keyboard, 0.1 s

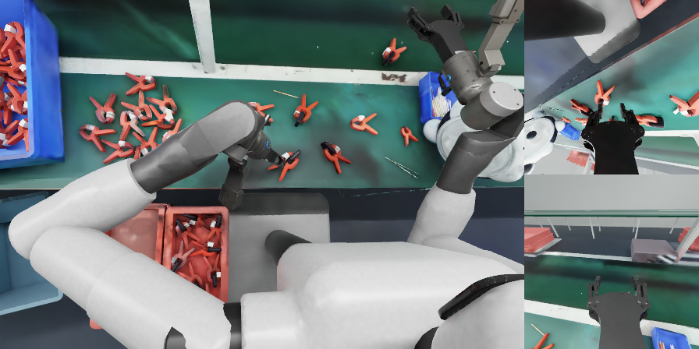R 420 492 428, -15 27 95, 99 0 16, 72. L 92 650 125, 35 94 2, -80 28 53, 41. Camera 718, 10 99 13, 99 -10 0

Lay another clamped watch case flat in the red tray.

L> d5 r1 i1 e1
